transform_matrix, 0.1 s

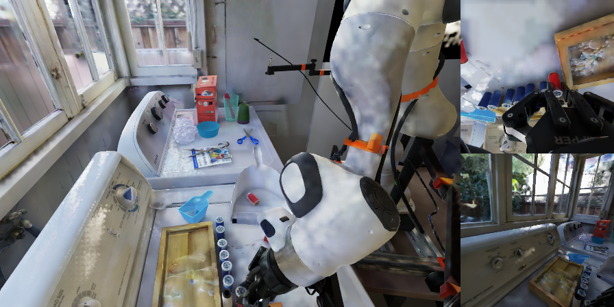R 392 437 54, 48 -2 -88, 4 100 -1, 22. Camera 385 679 558, 12 -83 -54, -99 -15 0
matrix: -0.879 0.036 0.475 0.392 0.029 0.999 -0.022 0.437 -0.476 -0.006 -0.879 0.054; gripper: 0.022

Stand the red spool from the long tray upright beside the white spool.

matrix: -0.884 0.036 0.466 0.391 0.028 0.999 -0.024 0.436 -0.467 -0.008 -0.884 0.050; gripper: 0.037
